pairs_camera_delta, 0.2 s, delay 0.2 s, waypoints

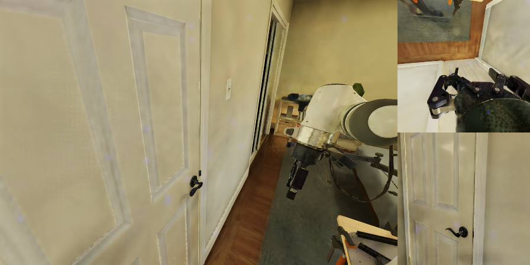R 293 194 555, -26 94 22, -46 8 -88, 88. Camera 738, 0 -92 -40

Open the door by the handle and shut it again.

position x=-90 y=-12 z=+104 rotation rx=-8.5 ry=+15.6 rz=+7.3 grip=-6
